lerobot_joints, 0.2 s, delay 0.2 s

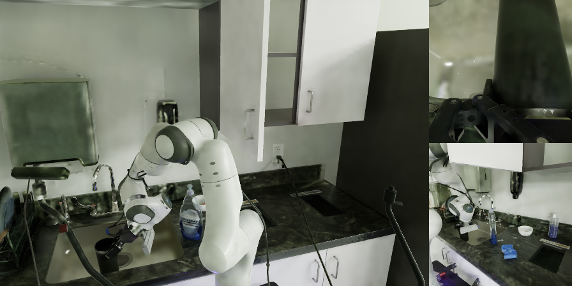R joints 32 15 1 -137 118 151 -148, 453 346 24, 28 69 -67, -93 36 -1, 85. Camera -717 366 818, 88 -38 -29, -39 -92 0
{"j1.pos": 31.6, "j2.pos": 15.4, "j3.pos": 1.0, "j4.pos": -136.6, "j5.pos": 117.7, "j6.pos": 150.7, "j7.pos": -148.2, "grip.pos": 97}

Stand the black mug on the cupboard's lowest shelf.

{"j1.pos": 31.4, "j2.pos": 11.8, "j3.pos": 1.3, "j4.pos": -139.3, "j5.pos": 115.9, "j6.pos": 150.1, "j7.pos": -145.8, "grip.pos": 50}
